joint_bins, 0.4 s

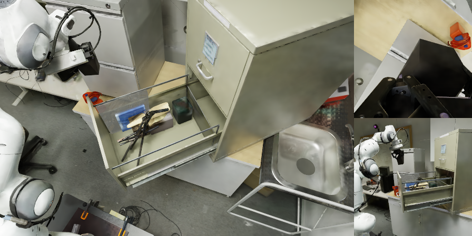R joints 20 7 -9 -56 0 87 -27, 602 132 554, 40 7 -91, -58 79 -19, 59. Camera 168 -448 1099, 51 22 -83, 39 -92 -1

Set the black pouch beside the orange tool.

136 130 132 115 127 150 147 57
